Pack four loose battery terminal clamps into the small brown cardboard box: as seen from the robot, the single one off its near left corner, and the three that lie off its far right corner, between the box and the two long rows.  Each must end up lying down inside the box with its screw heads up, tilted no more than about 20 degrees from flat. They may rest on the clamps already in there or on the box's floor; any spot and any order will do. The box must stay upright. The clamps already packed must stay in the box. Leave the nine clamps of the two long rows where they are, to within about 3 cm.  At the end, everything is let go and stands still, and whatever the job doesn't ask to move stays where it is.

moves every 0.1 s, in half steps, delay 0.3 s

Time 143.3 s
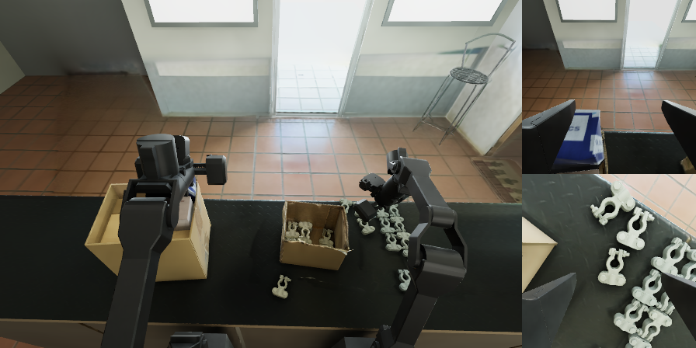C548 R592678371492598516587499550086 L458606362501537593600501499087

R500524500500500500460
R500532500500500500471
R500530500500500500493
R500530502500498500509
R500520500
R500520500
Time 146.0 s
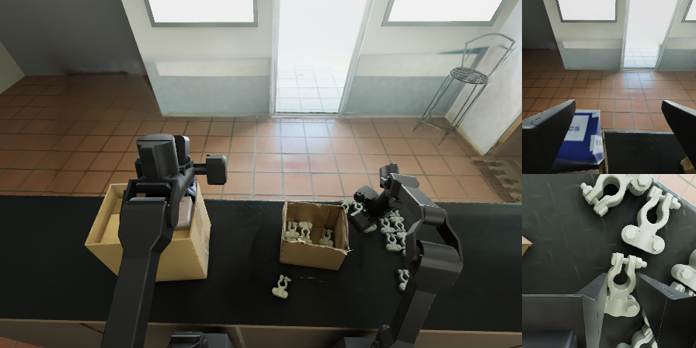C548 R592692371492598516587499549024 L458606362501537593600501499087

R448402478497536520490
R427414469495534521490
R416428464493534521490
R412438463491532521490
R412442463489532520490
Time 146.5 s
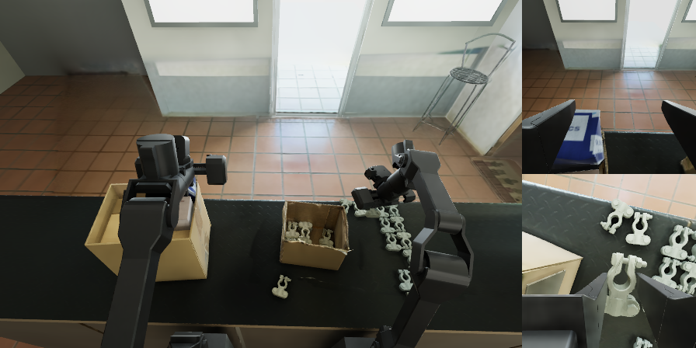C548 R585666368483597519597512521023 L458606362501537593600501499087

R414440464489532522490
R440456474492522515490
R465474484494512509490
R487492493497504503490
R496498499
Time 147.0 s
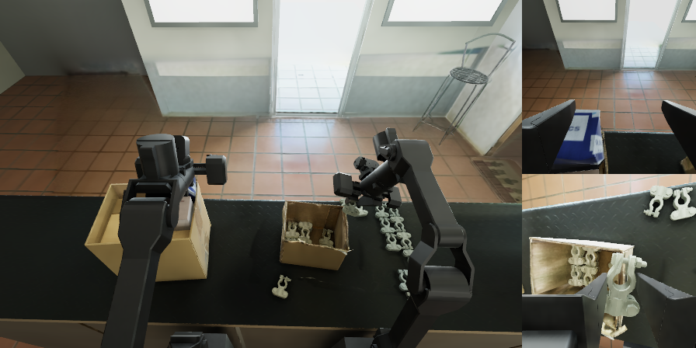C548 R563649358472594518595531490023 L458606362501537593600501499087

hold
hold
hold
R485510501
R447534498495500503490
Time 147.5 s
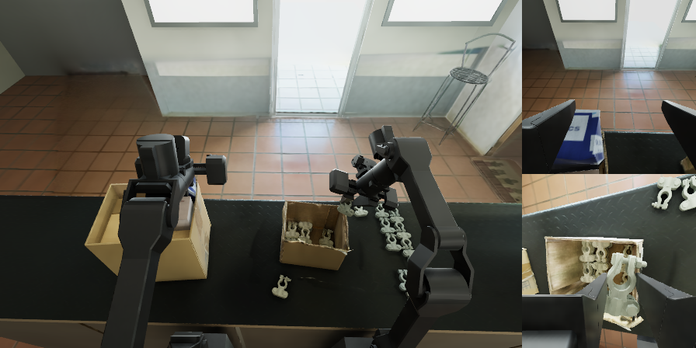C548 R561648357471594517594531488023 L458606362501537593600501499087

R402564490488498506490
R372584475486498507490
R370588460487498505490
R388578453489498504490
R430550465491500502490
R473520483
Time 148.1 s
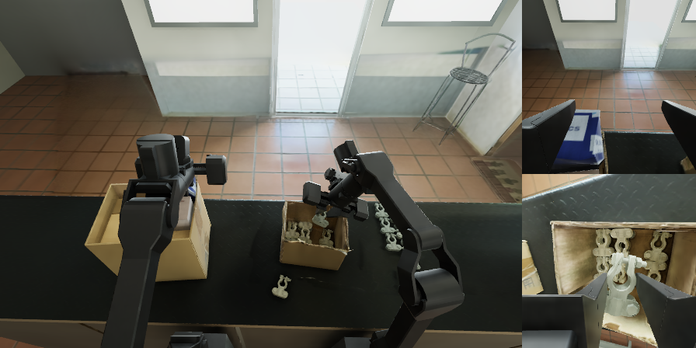C548 R541662354468594510594533488023 L458606362501537593600501499087

R497502497
hold
hold
hold
hold
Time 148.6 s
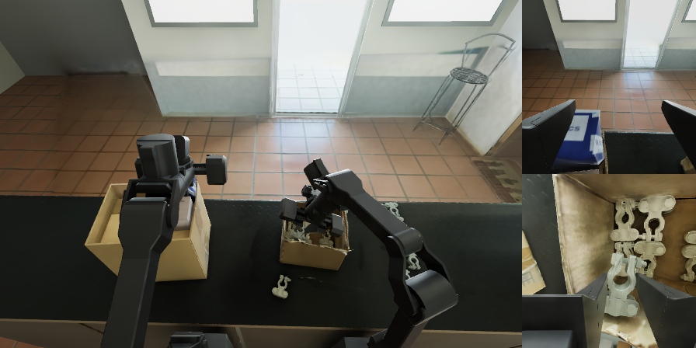C548 R529670348467594505593533486023 L458606362501537593600501499087

R499512498
R499526496
R499532496
R499528498
R499530498
R501526496
R500526498
R499528496
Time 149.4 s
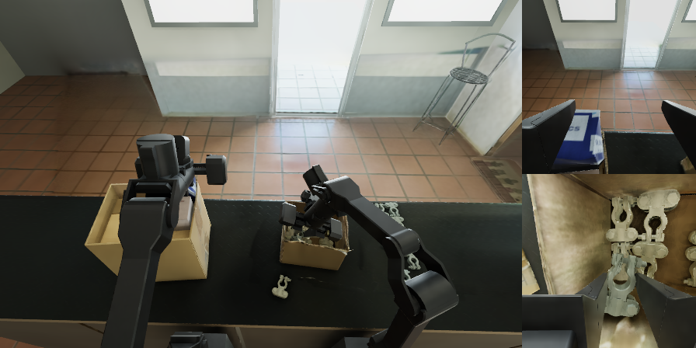C548 R529676347467594505593533486023 L458606362501537593600501499087

R497530495
R499530496
R500526498
R500520498
R500516500500498500490
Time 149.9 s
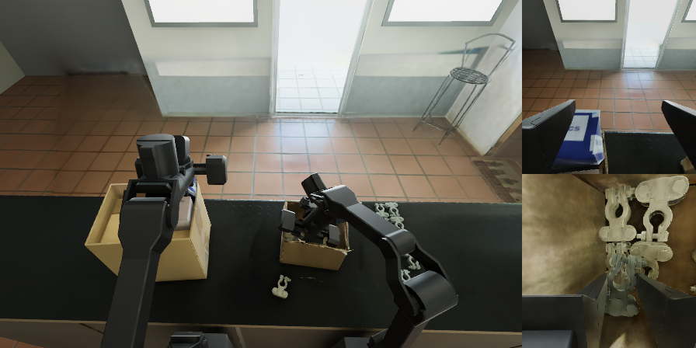C548 R529683346467594505593533486023 L458606362501537593600501499087

R500510500500498500514
R502506500500500500511
R502502500500500500507
hold
hold
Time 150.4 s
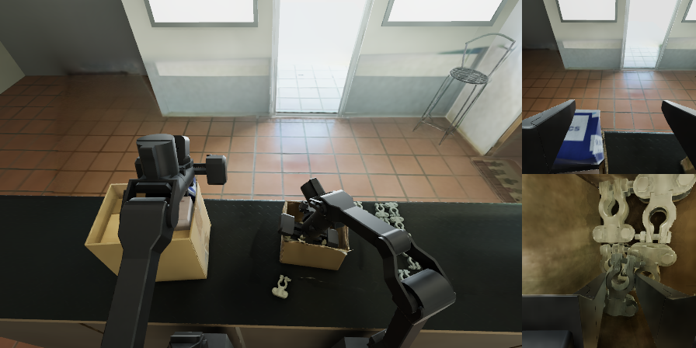C548 R529687346467594505593533487032 L458606362501537593600501499087

hold
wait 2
R498480500
R500458498
R515422508506494491500
R527400515512486482500
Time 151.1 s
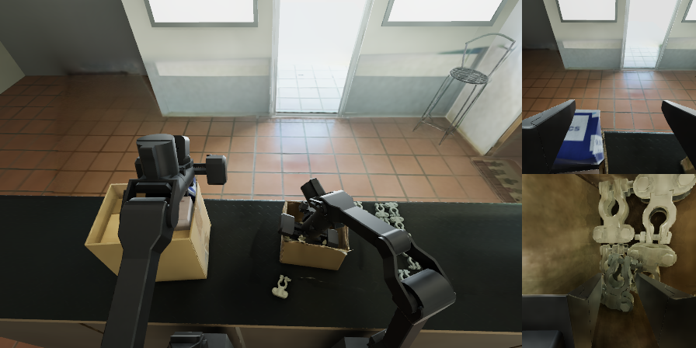C548 R529686346467594505593533487033 L458606362501537593600501499087

R552400533518482477500
R570414543518482477500
R583428550514484475510
R584432552513484472510
R577442547510484476500
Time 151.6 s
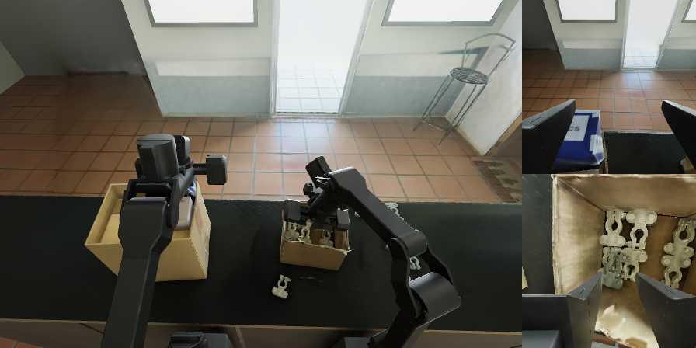C548 R536666350477597510597524498033 L458606362501537593600501499087

R568444542509484478500
R538468523503492488500
R511490507
hold
hold
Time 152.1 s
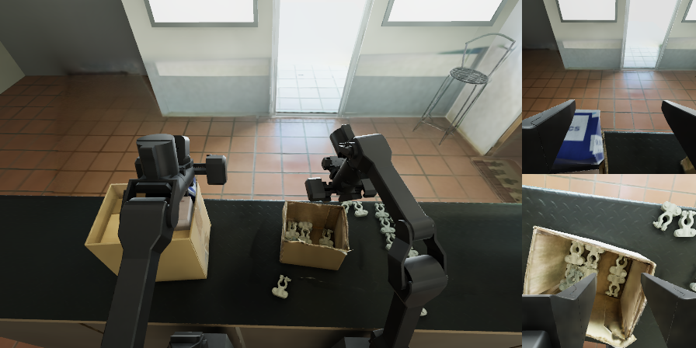C548 R554651362494598517599504513044 L458606362501537593600501499087

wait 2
R512514517
R548556558499500496500
R597608603496500493500
R639650618492500492500
R661668601491500494500
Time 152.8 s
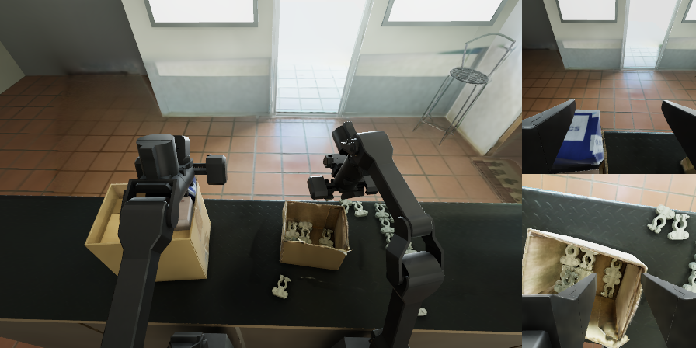C548 R556653365495598517599503513044 L458606362501537593600501499087

R652654570493500494500
R603604536
R542544514
R507508504
hold
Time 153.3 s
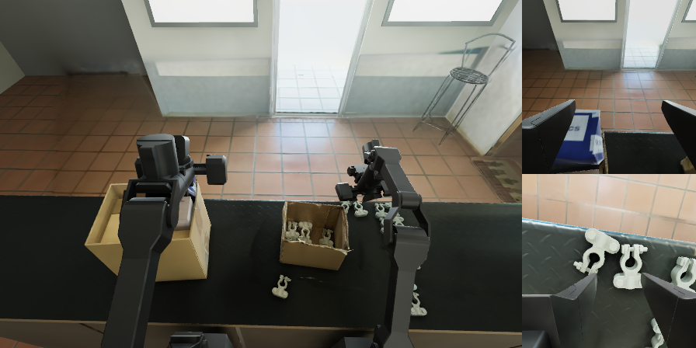C548 R592692388500600510599499513044 L458606362501537593600501499087

hold
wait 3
R500512500
R498524500
R498530500498498500500
R500530500
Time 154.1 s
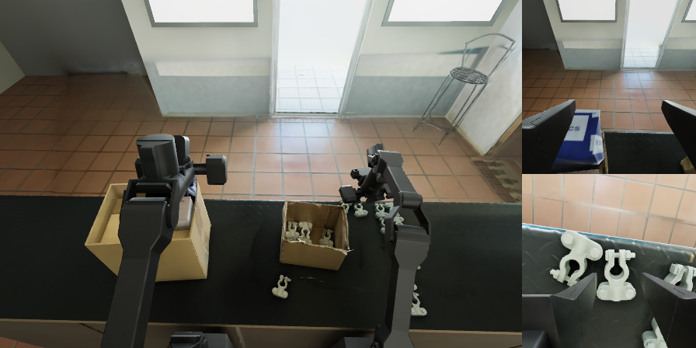C548 R592693388500599510599499513044 L458606362501537593600501499087

R500518500500498500472
R500508500500498500472
R500500500500500500487
R500498502500500500492
R500500500500500500492
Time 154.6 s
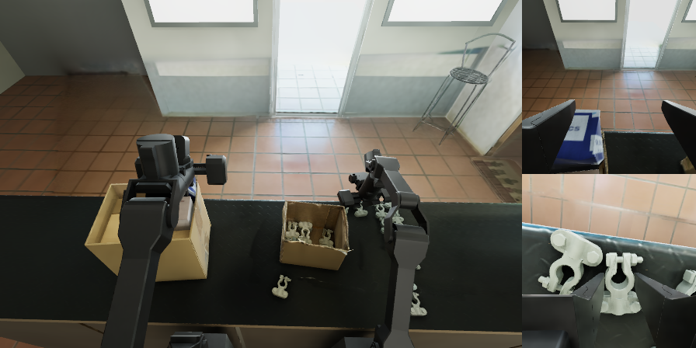C548 R592698388500600510599499514027 L458606362501537593600501499087

R500500500500500500492
R500480500
R500458500
R497422497503484503490
R492398492507468506490
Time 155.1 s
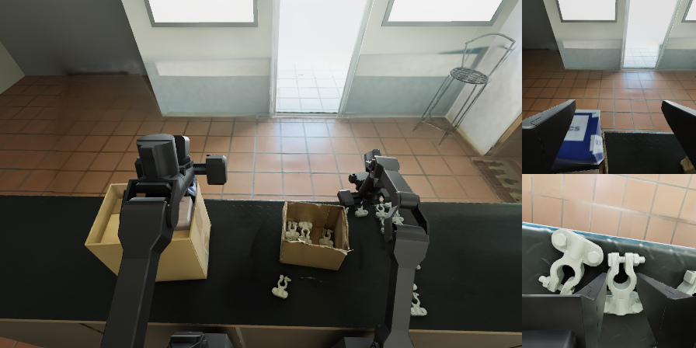C548 R592698389499600510599499514024 L458606362501537593600501499087

R476394480509460506490
R460402468508460508490
R441420455506462508490
R432432447508462508490
R427440444508462508490
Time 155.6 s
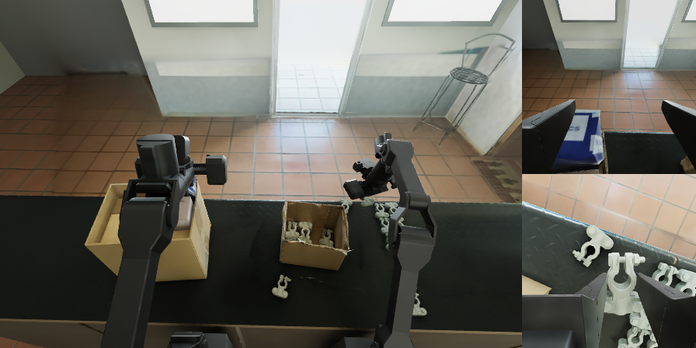C548 R589677386493599513594502533024 L458606362501537593600501499087

R423442443508460508490
R423442443508460508490
R423440441508462510490
R427442444510464511490
R427444444512464509490
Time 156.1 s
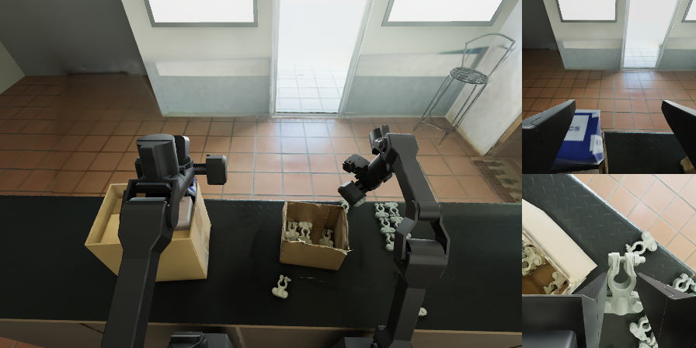C548 R569658372480597516575505565024 L458606362501537593600501499087

R430448447512464509490
R434448450514466509490
R462468471520454501490
R488490489525438489490
R500500500533416481490
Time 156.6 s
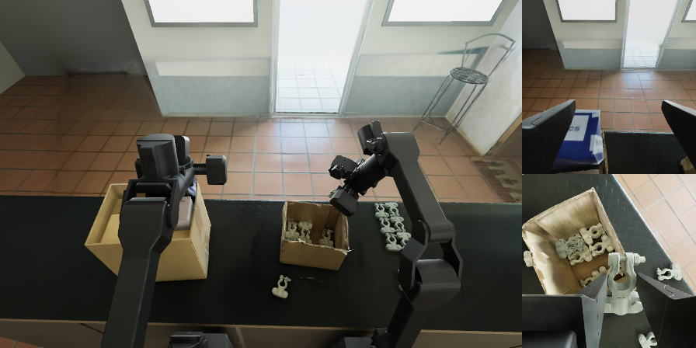C548 R552644359466592518552503586024 L458606362501537593600501499087

R500500500538402478490
R500500500540394476490
R500500500540394476490
R500498500540394476490
R500498500540394478490
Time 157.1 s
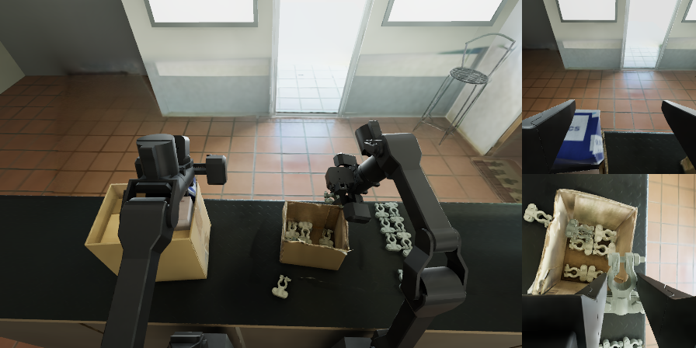C548 R549642357464592518490477597024 L458606362501537593600501499087

R500500500525436487490
R500500500509480496490
R500500500
hold
hold
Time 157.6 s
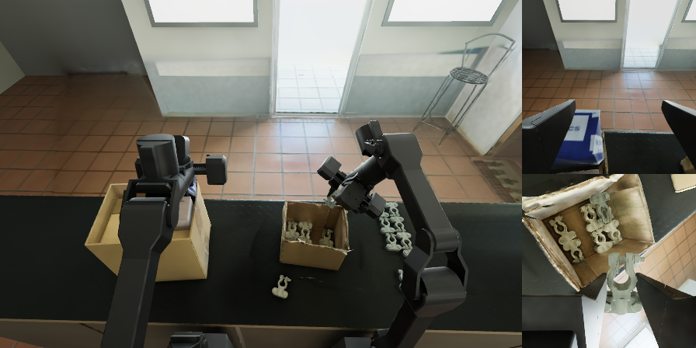C548 R548642356464591518425460553024 L458606362501537593600501499087

hold
R474522506502482499490
R419576514505448495490
R372622511510420492490
R387610499508430494490
R446552496505466497490
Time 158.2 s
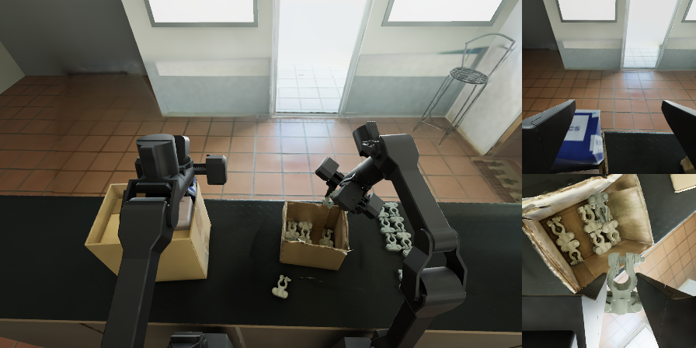C548 R542648357463592515419460542024 L458606362501537593600501499087

R490510500502494500490
hold
hold
hold
hold
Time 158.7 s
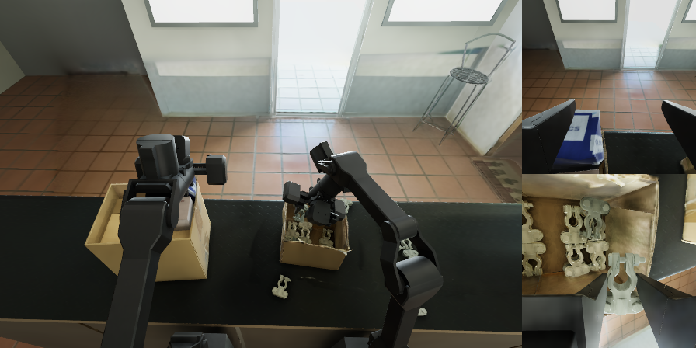C548 R528662356462592506409461513024 L458606362501537593600501499087

hold
R500512500
R500524502
R497532503
R499532504
R500520502
R500520502
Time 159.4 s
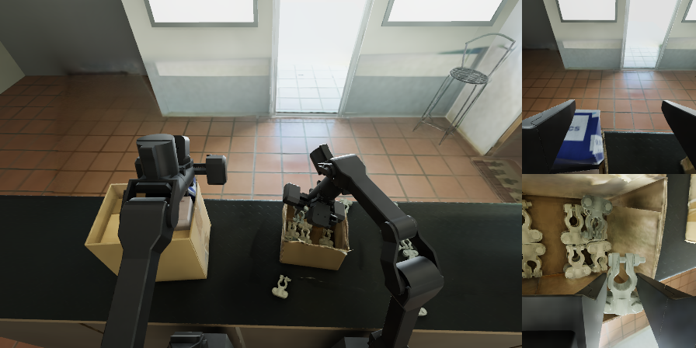C548 R528665356461592506409461513024 L458606362501537593600501499087

R500524502
R500530502
R500532502
R500520502
R500522502
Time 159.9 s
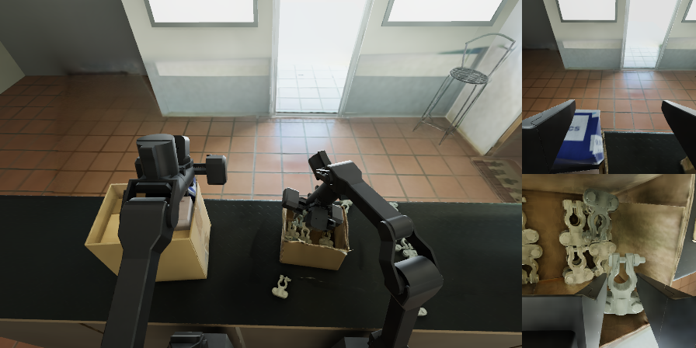C548 R528671357461592506409461513024 L458606362501537593600501499087

R501526504
R500532502
R499530504
R499530504
R499532504
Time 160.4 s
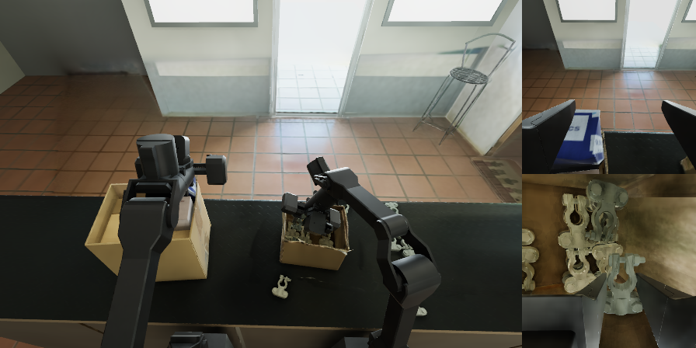C548 R527677357461592506409461513024 L458606362501537593600501499087

R500532502
R500522502
R500516500
R500516500
R500510500500500500514
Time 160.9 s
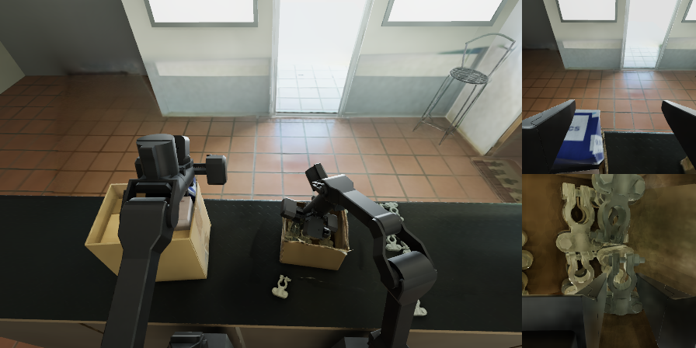C548 R527684358461592506409461513024 L458606362501537593600501499087

R500504500498500500511
R500502500498500500507
hold
hold
hold
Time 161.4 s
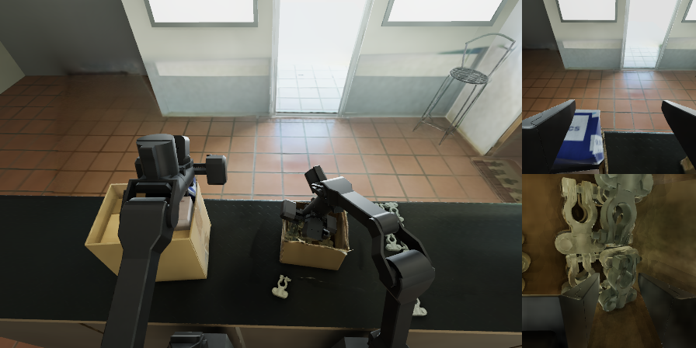C548 R527686358461592506409461513035 L458606362501537593600501499087

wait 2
R500480498
R500458498
R499420494
R500394492
R491390467
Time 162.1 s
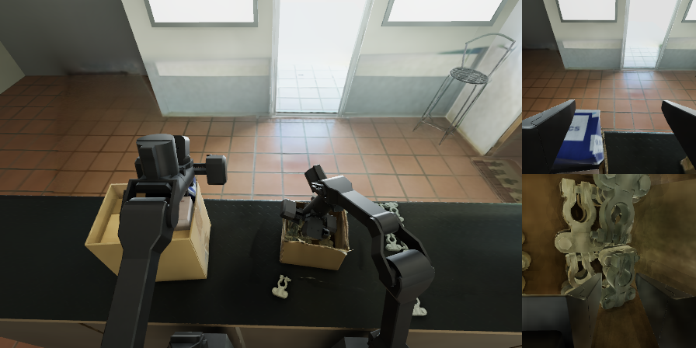C548 R527684358462592506409461513034 L458606362501537593600501499087

R482400445498498501500
R473418422494498501509
R471428411492498500509
R468436406492500500500
R468436406492500500500
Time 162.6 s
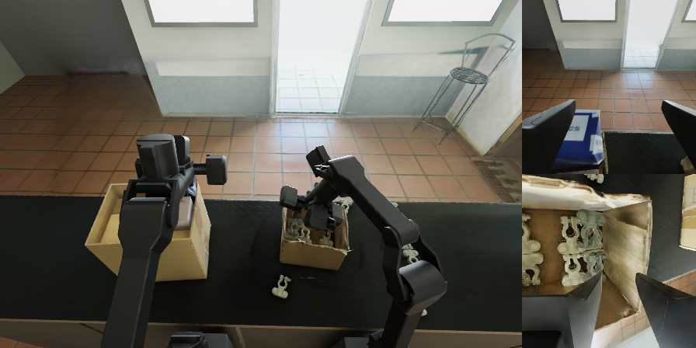C548 R525660350461592504409461513036 L458606362501537593600501499087

R471442413495498503500
R474446418
R486468454
R495488485
hold
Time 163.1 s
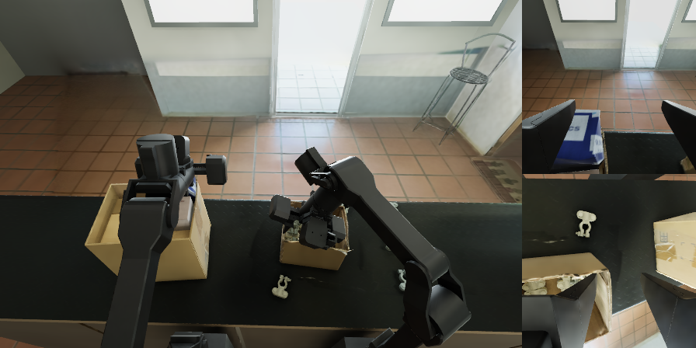C548 R517644328461592499409461514044 L458606362501537593600501499087

hold
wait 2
R497514503498500500500
R488552506494504492500
R480602506488510481500
R475644500486514470500
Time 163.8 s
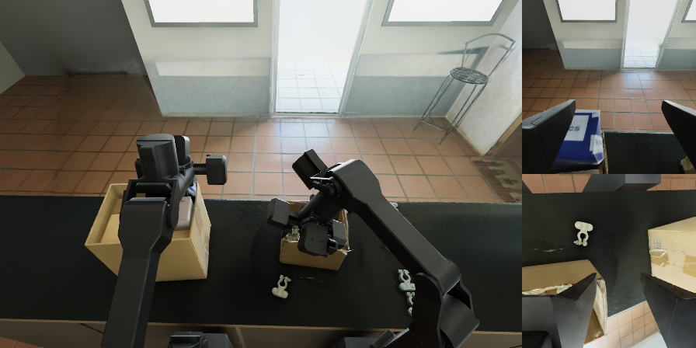C548 R516641324460592499409461515044 L458606362501537593600501499087

R480666487488516464500
R492668472490516465500
R504654464493516468500
R512620464496512474500
R510574476500506484500
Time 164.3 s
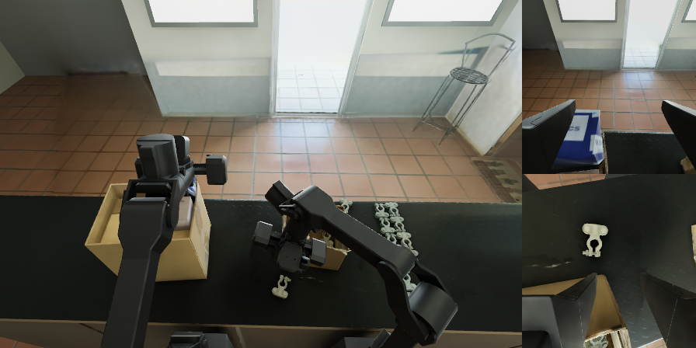C548 R511676322483598492405486527044 L458606362501537593600501499087

R504530491499504494500
R502506499
hold
hold
hold
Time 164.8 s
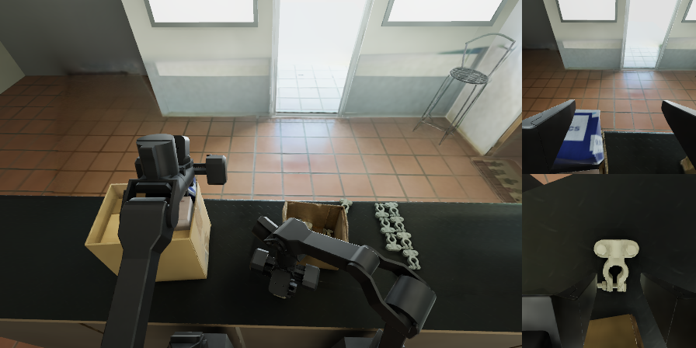C548 R513693317495600492405498532044 L458606362501537593600501499087

R500512498
R503524497
R501530496
R500526498
R500514498500498500472
R500504500500498500472
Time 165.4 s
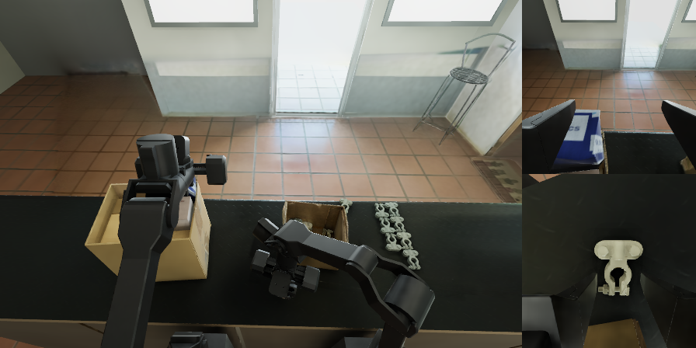C548 R514696317495600492406498533044 L458606362501537593600501499087

R500500500500500500487
R500500500500500500492
R500500500500500500492
R500500500500500500492
R500480498
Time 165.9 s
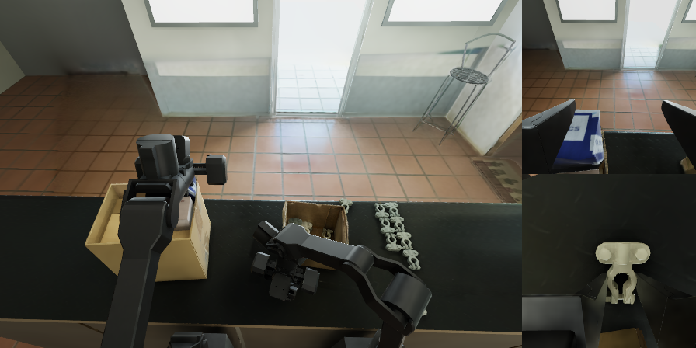C548 R514698317496600492406498533024 L458606362501537593600501499087

R500458500
R500418500
R502392499
R502378500499498504490
R503380503499496506490
R513390525499492514490
R522396546500490518490
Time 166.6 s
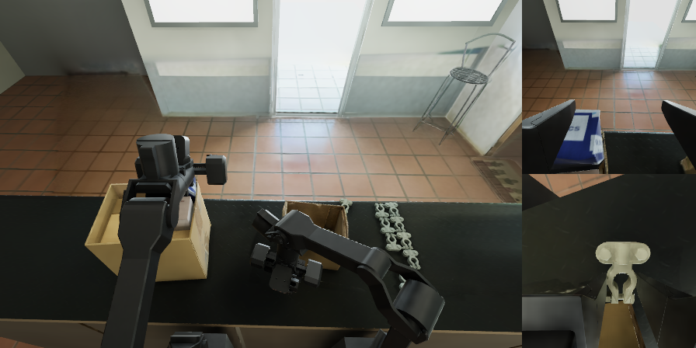C548 R514681317495600491405498533024 L458606362501537593600501499087

R527412568508488527490
R531426577516488528490
R534432586524488528490
R535430590529488527490
R531440577524488522490
